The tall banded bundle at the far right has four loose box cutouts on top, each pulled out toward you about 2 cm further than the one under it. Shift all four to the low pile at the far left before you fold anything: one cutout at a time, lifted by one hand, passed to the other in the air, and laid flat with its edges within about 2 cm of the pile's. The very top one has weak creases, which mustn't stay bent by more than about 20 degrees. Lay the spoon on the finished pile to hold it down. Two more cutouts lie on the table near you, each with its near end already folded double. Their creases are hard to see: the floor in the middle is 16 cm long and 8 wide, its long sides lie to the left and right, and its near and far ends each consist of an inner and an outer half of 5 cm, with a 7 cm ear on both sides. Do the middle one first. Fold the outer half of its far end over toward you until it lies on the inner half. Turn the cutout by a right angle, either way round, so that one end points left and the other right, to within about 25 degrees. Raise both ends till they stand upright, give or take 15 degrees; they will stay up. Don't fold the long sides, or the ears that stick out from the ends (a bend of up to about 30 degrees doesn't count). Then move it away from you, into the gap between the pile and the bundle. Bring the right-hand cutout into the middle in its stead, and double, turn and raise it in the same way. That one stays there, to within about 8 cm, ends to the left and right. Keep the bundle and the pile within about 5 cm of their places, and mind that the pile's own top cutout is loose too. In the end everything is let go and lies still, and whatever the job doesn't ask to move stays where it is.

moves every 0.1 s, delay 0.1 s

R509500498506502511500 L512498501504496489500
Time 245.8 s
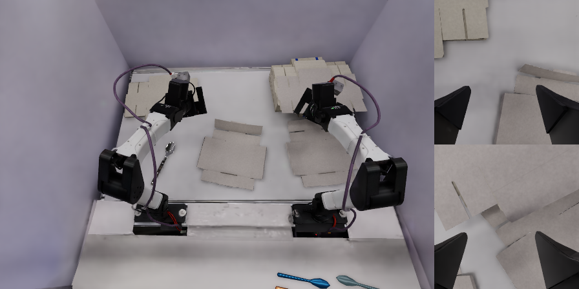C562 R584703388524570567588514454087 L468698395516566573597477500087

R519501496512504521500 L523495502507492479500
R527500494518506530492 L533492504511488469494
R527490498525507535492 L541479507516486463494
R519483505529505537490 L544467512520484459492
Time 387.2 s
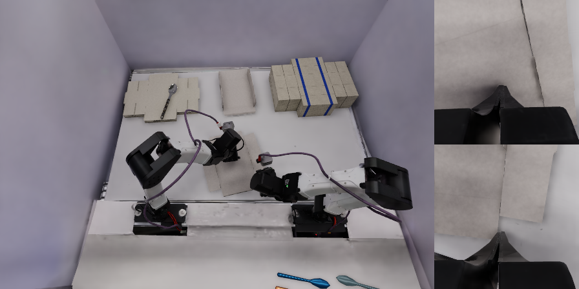C562 R533739325476579557594505533000 L512738360536578551592462494000

R472495491495499511500 L495505496498501503500
R472495491495499511500 L495505496498501503500
R472495491495499511500 L495505496498501503500
R472495491496499511500 L495505496498501503500
R472495491496499511500 L495505496498501503500
R472495491495499511500 L495505496498501503500
R472495491495499511500 L495505496498501503500
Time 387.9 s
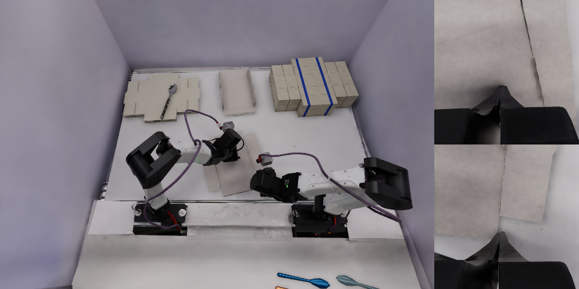C562 R533739325476578557594505533000 L512738360536578551592462494000

R472495491495499511500 L495505496498501503500
R472495491495499511500 L495505496498501503500
R500500500500500500500 L495505496498501503500
L495505496498501503500
L495505496498501503500
L495505496498501503500
R498500500 L495505496498501503500
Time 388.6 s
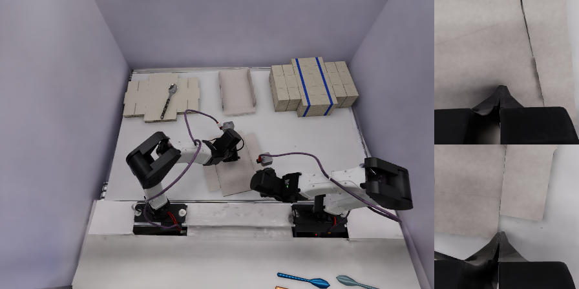C562 R533739324476579556594505533000 L512738360536578551592462494000

R498500500 L495505496498501503500
R498500500 L495505496498501503500
L495505496498501503500
R498500500 L495505496498501503500
L495505496498501503500
R508497499500500499500 L495505496498501503500
R517494498500500497500 L495505496498501503500
R518484497501499501500 L500500500500501500500
R518476498503498503500 L505496503502501497500
R511474505502495505514 L512488509505501493500
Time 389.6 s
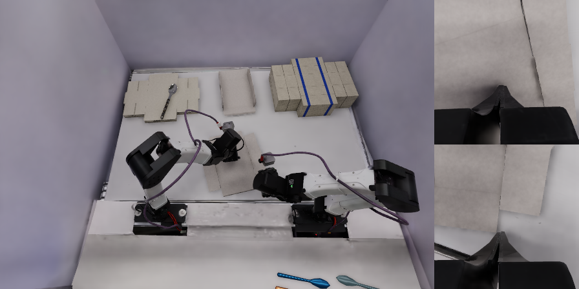C562 R534736323472578556594510534000 L512738360536578551592462494000

R505475512499493505511 L519481514508501490500
R503486531491494498535 L520476516510500488500
R502493547484495493524 L521470517511499486500
R498493559479497491540 L511467511510495487500
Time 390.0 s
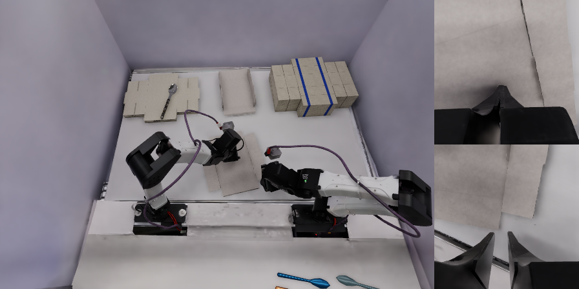C562 R535729328465578552592519534026 L512738360536578552592461494000

R496496560477496490526 L502465506508491489500
R495496557479497492540 L488465494505486492500
R494492557482498495528 L473466484503482495500
R492499544489499497521 L469471481501483497500
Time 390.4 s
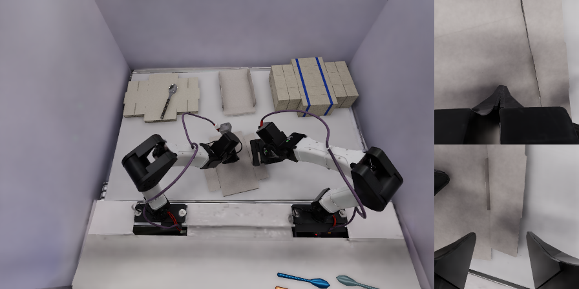C562 R533728349475591534595517524073 L510736358536575555590457498000

R492509531494500498505 L470479481500485499500
R496517510497499497500 L481492491500489501500
R495518504 L490503498500494502500
R495512506 L496506503500496503500
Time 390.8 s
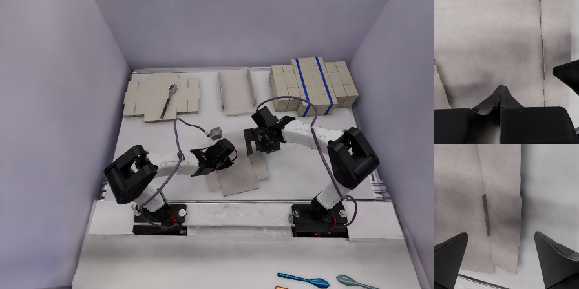C562 R531733358478594525596517521085 L503733351530576557590457509000

R496510505503499500500 L498508505500497503500
R499510504 L500505506500498502500
R501512502 L501501508501498501500
R502513501500499498500 L503498509
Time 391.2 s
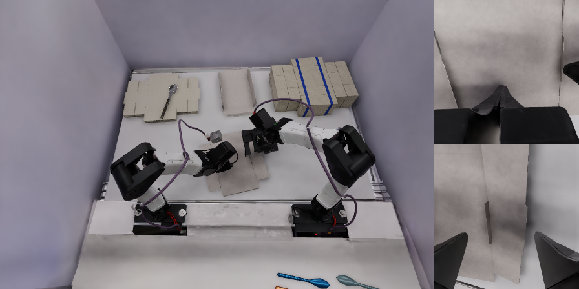C562 R530735359477593527596518522085 L502738350526580555592463511000

R502512501 L504498509502498500500
R503509500 L505500508
R504508499 L505502508501498501500
R504505499 L504502509
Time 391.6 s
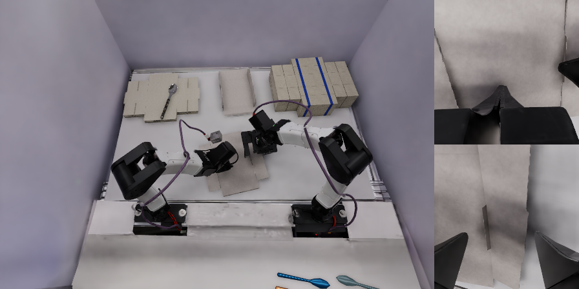C562 R529737359477594526596518522085 L502739350525580554592463511000

R503504500 L504503509
R503504500 L504501510
R503504500 L505501509
R503504500 L505500510
R503504500 L505500509
R503504500 L505500510
R503504500 L505500509
R503503500 L505500509
R503503500 L505500509
R503504500 L505500509
R503504500 L505500510
R503503500 L505500510
R502503500 L505500510
R503503500 L505500509
R501504499500500498487 L505501509
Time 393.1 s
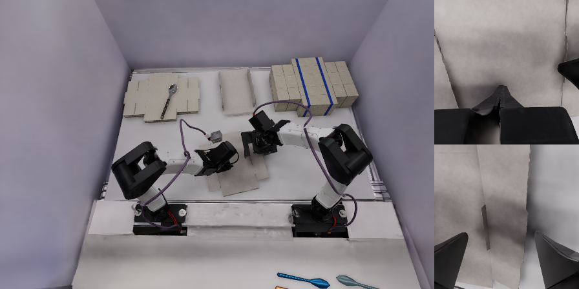C562 R529738359477594526596518522085 L502739350525581554593464512000

R499505499500500498487 L505501509
R496505498500500498476 L505502510
R493504497499501500484 L505502510
R492504497499501500475 L505502510
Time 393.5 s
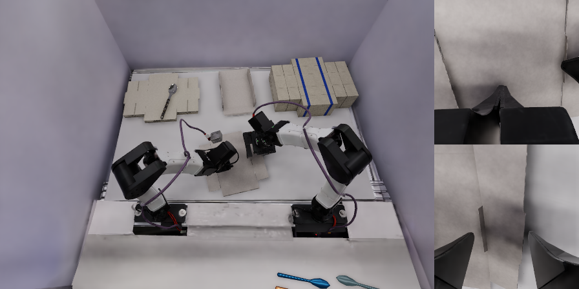C562 R530739359479594528596514523065 L502739350525581554593464512000

R491502497498502501484 L505502509
R490495496499502503489 L505502509
R484486494500501507500 L505502509
R482479494501501509500 L505502509
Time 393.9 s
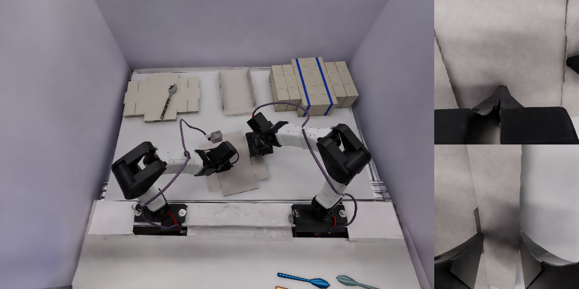C562 R531739359483594530597510522046 L502739350525581554593464512000

R480473493502500510500 L505502509
R477469492503500511500 L505502509
R475467491503500511500 L505502509
R475471491502501509492 L505502509
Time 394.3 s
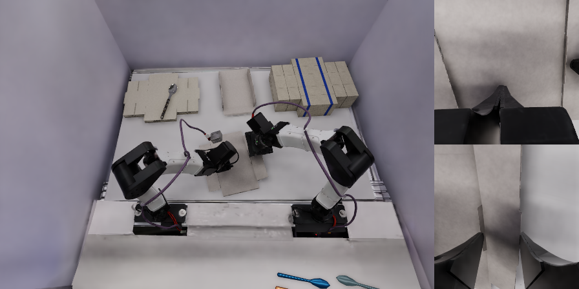C562 R529736359481592533597512523045 L502739350525581554593464512000

R476475492501501507492 L505502510
R479477494501502504489 L505502510
R482476498501502501493 L505502510
R488475502502504498490 L505502509
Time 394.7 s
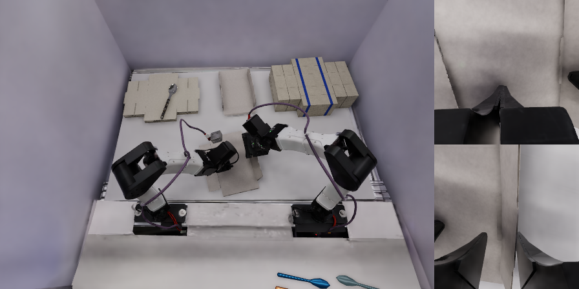C562 R524732355477591534596515526035 L502739350525580554593464511000

R493477504502504495494 L505502509
R499479505503505493493 L505502509
R501481505502505493500 L505502509
R503480505502505495500 L505492509504498498500
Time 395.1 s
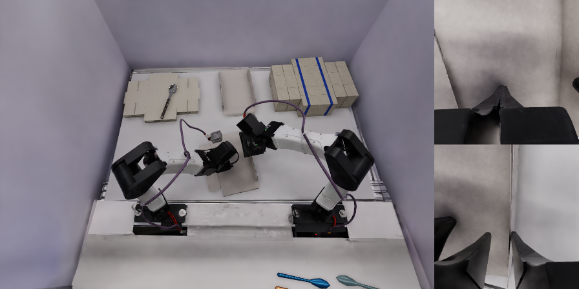C562 R521728355481592535596510526026 L502739350525580554593464511000

R503480505502504497500 L505483509505499496500
R503483505502504498525 L504470509507499494500
R503486504502504498525 L503460508508499492500
R502493505501504498528 L494454506506498494517
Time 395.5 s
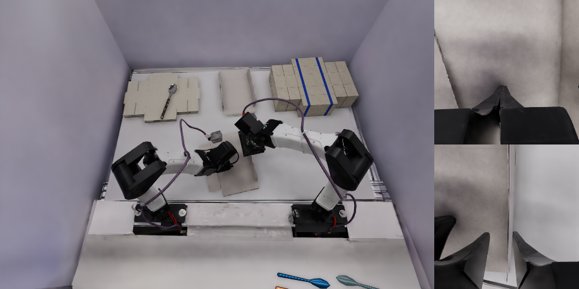C562 R522726355484592535597507525039 L502738350525580554592463511000

R501500506501504498511 L483453504503498497517
R501507507501504498516 L466466500496497506540
R501512507501503497509 L454478498489497512531
R501514507501503497515 L447483497485497516540
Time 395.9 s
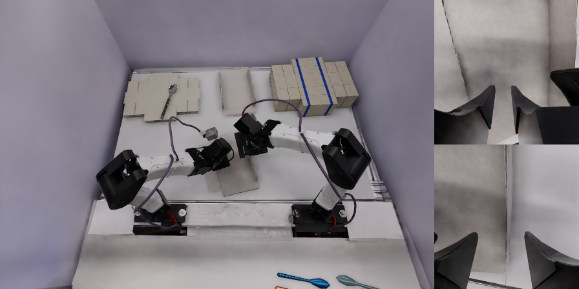C562 R522729355486593534597505525063 L497730349525580555592463513032

R503516506501503497510 L446484493484499517536
R503514506500503497508 L457487491487501514536
R503511506500503497500 L469489492490502511520
R501508506500503497500 L485493496495502506507
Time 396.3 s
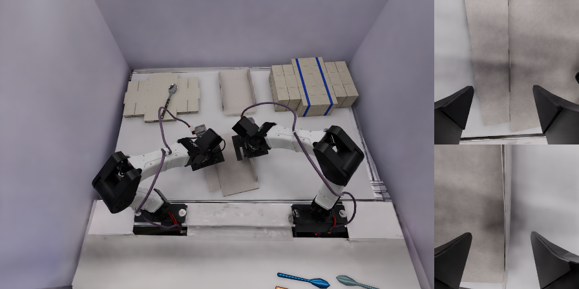C562 R522735355489594532597503525076 L482730348508591541596481522082

R502506506500503497500 L496495502
R501505507500503497500 L503497506
R501504507500503498500 L506498507
R500503508500503498500 L507496508502501497500
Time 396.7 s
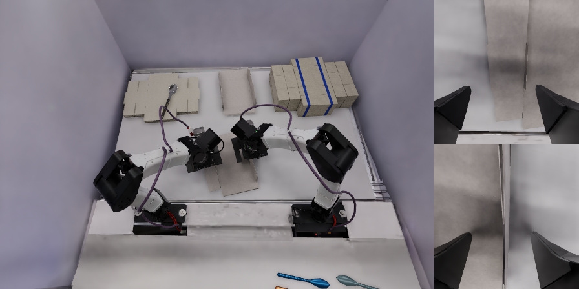C562 R523739354492595530597500525076 L479732346503593536597488522086

R499502509501503498500 L507494508503501497500
R499503509500503498500 L506493508503501496500
R499503509501503498500 L505492507503501497500
R499503509501503499500 L504491507503501497500
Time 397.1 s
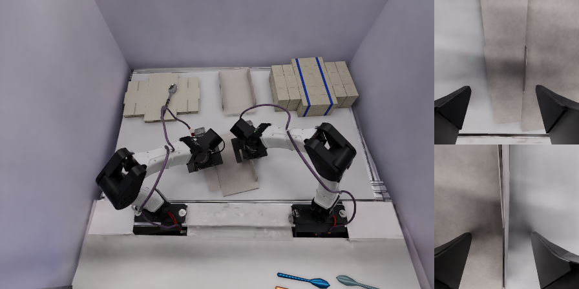C562 R523740354493596529597499525076 L480733346504593536597488522086

R499503509501503499500 L503492506503501498500
R499503509501503499500 L503492506503501498500
R499503509501503499500 L503492506503501498500
R499503508501503499500 L502492505503500498500
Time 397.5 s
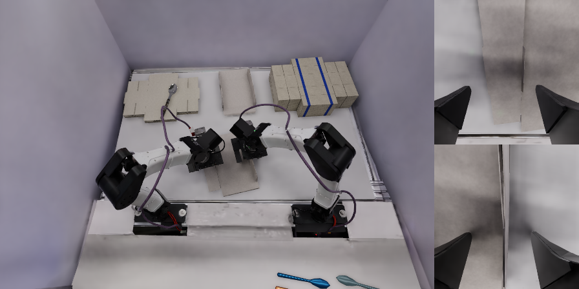C562 R523740354494596529597499525076 L480733346504593536597487521086

R499503508502503500500 L502492505503500498500
R499503508502503500500 L502493505502499498500
R499503509501503500500 L502494504
R499503509501503500500 L501496503
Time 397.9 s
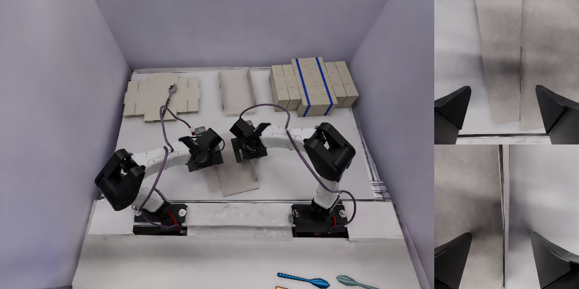C562 R523739354494596528597499525076 L480732347505593537597486521086

R499503509502503500500 L502496503
R498503508 L502497502
R498503508 L502497502
R499503508502503500500
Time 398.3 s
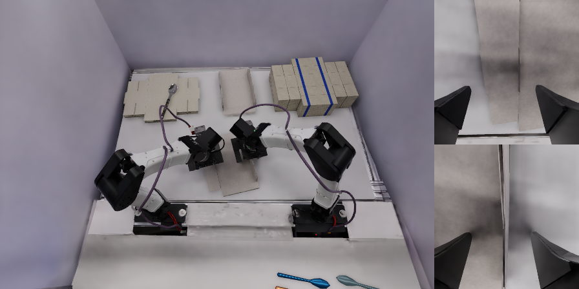C562 R523739354494596528597499525076 L481731348506592538597485521086

R499503508501503500500
R499503509501503500500
R499503508502503500500
R498503508502503499500
R498503508 L499504499
R499503509501503500500 L500507500
R499503509501503500500 L501510500
R499503509502503500500 L501514500
R498503508502503500500 L501517499
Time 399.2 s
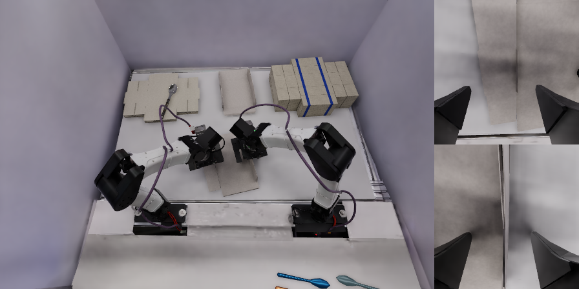C562 R523739354494596528597499525076 L481731348507592539597484521086

R498503508502503500500 L500521498
R499503508502503500500 L498523496
R499503509501503500500 L497524494498500503500
R499503509501503500500 L496521494498500503500
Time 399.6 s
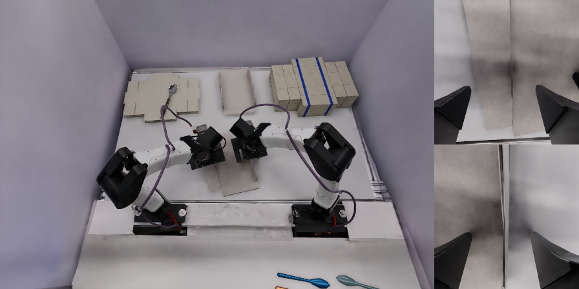C562 R523739354494596528597499525076 L483733350508591540596483521086

R499503509502503500500 L496519494498500502500
R498503508502503500500 L496517493498500503500
R498503508 L495516492498501503500
R499503508501503500500 L494516492497501503500
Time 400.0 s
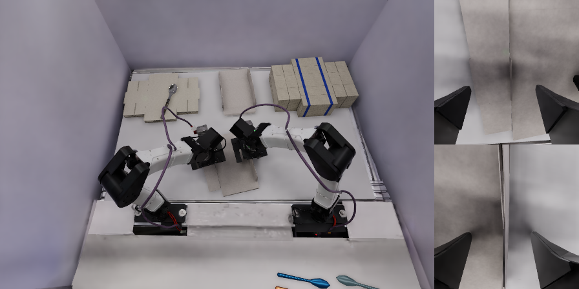C562 R523739354494596528597499525076 L483734350508591541596482521086

R499503509501503499500 L493516492497500503500
R499503508502503500500 L494516492497500503500
R498503508502503500500 L495514492497500503500
R499503508502503500500 L497508495
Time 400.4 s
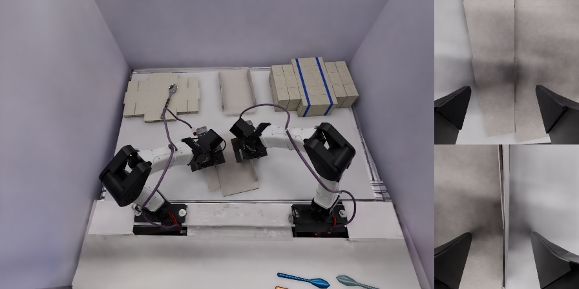C562 R523739354494596528597499525076 L482737349507592539596484521086

R499503509502503500500 L499502499
R499503509502503500500
R499503509501503499500
R499503508502503500500
R499503509502503500500
R499503508502503500500
R499504506502503500500 L502500501500500500486
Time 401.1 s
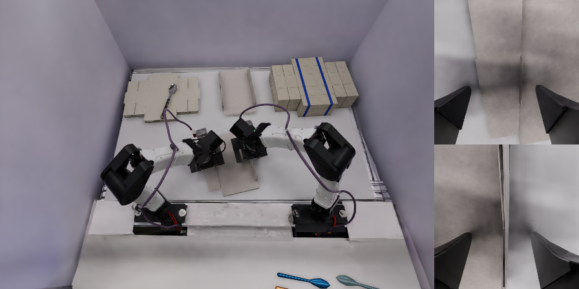C562 R523739354494596528597499525076 L482738348506592538597485521086

R499504502502503500500 L504501501500500500486
R499504502502503500500 L506502501500500500476
R499505501501503500500 L507503501500501501485
R499505501501503499500 L508503502500501501475
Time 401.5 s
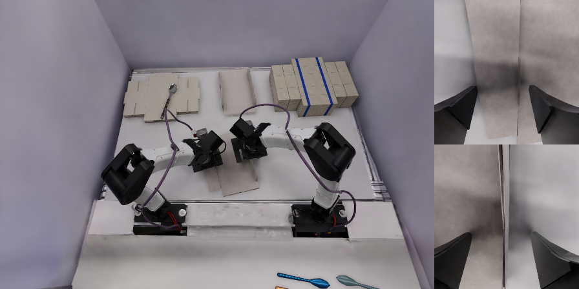C562 R523740354494596529597499525076 L482739348505592538597486522060

R499505501501503499500 L511501503501501499484
R499505501501503499500 L514493504502500496489
R499505501501503499500 L519485505504501492500
R499505501501503499500 L522478506506501489500
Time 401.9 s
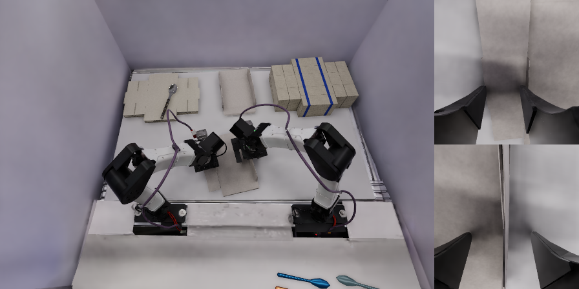C562 R523740354494596529597499525076 L480739348501592539597490522045

R499505501501503500500 L524472506507501488500
R499505501501503500500 L526467506508500487500
R499505501501503500500 L529466507509500486500
R499505501501503499500 L531469507511499489492
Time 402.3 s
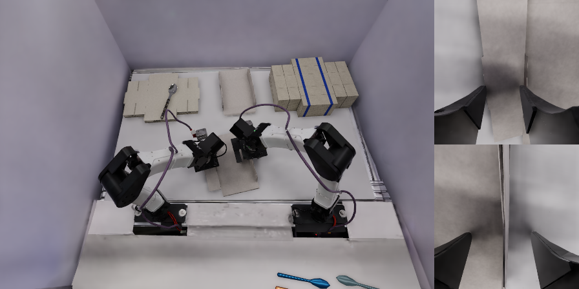C562 R523740354494596529597499525076 L480736348502590543597488521045

R499505501501503499500 L533471508513499491492
R499505501501503499500 L533472508515498494488
R499505501501503500500 L536470509515498494493
R499505501501503500500 L536469509515497495490
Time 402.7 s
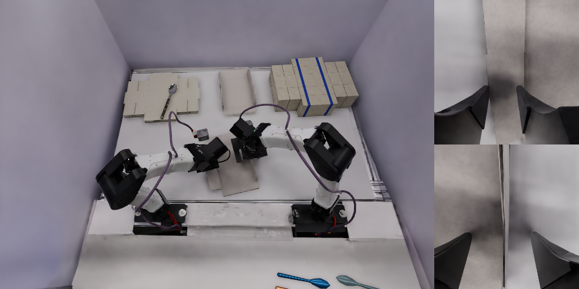C562 R523740354494596529597499525076 L481733348496585552598492520035

R499505501501503499500 L535470509515496496494
R499505501501503499500 L529476509514496497492
R499505501501503499500 L519481507513496499500
R499505501501503500500 L507484507511495502500
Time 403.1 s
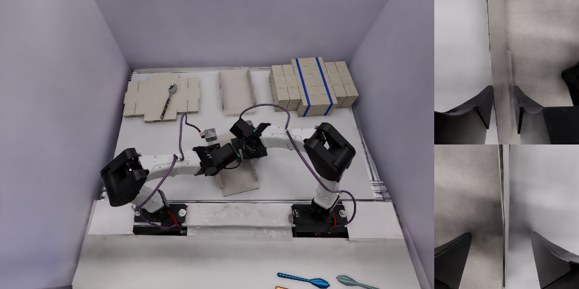C562 R523739354494596529597499525076 L488727348497578562598489519026

R499505501501503500500 L504485508510496502500
R499505501501503499500 L502486508507497502500
R499505501501503500500 L502487508505497502500
R499505501501503500500 L502488507504498501500
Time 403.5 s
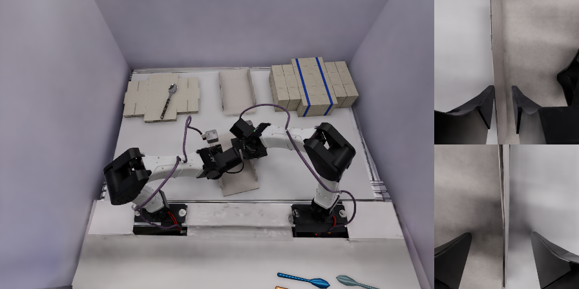C562 R523739354494596529597499525076 L489726348495574567597489520024

R499505501501503500500 L502489506503498501500
R499505501501503500500 L502490505503499501500
R499505501501503500500 L501491505503499501500
R499505501501503499500 L500495503
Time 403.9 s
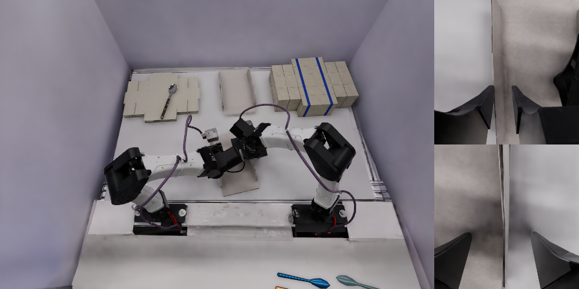C562 R523739354494596529597499525076 L490724349494572569597488521024

R499505501501503499500
R499505501501503500500 L498501499
R499505501501503500500 L499502498
R499505501501503500500
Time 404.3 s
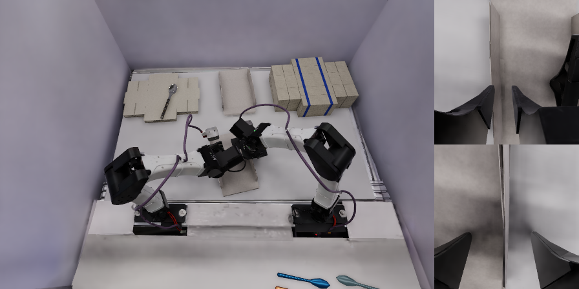C562 R523739354494596529597499525076 L490723350493571570597488522024

R499505501501503499500
R499505501501503500500
R499505501501503500500
R502496503504503499500 L500502500499500501536
R505487506507504497500 L500504500499500502536
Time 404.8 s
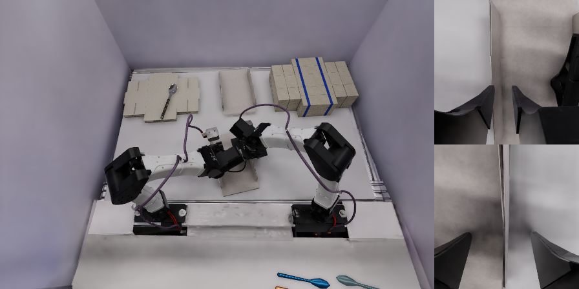C562 R523739354494596529597499525076 L490723350493571570597488522029

R506480507508504497460 L499512500500500505526
R508474509510504496460 L499519500500500507500
R509476509508504497460 L499524500501500508500
R508477508507504498462 L498525500502499509500
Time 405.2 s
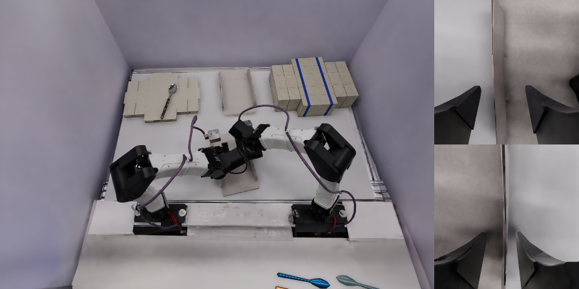C562 R523738355496594533597496525036 L489727349488572569598495521060

R505481506505504499467 L499517501502499505500
R505484505504503499484 L500509502503499502500
R503485504503503500500 L501501503503499499460
R503484504503503500500 L501499503503499498460
